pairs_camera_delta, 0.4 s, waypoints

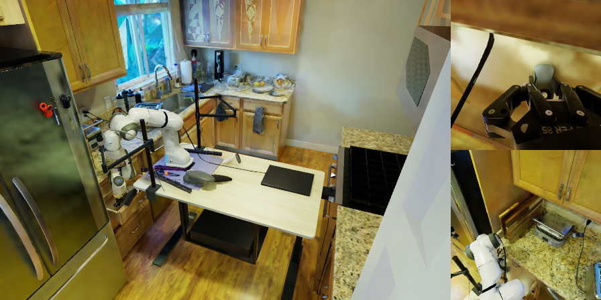R -787 405 2029, -26 59 76, -28 71 -65, 32. Camera 1090, 0 -86 -50

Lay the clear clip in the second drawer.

position x=-1 y=-2 z=-1 rotation rx=+0.0 ry=+0.1 rz=-0.1 grip=-32
